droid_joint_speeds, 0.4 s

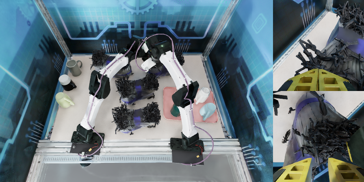R joints 32 127 141 -79 20 -104, 457 -94 234, 50 -8 -86, 66 67 33, 19. L joints -28 136 128 -24 24 13, 542 -64 209, 49 -72 -50, -82 -57 0, 0. Camera -197 -9 963, 50 3 -86, 7 -100 0

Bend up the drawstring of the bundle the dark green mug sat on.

[0.00, 0.00, 0.00, 0.00, 0.00, 0.00, 0.80, 0.00, -0.02, -0.05, 0.06, 0.00, 0.00, 1.00]
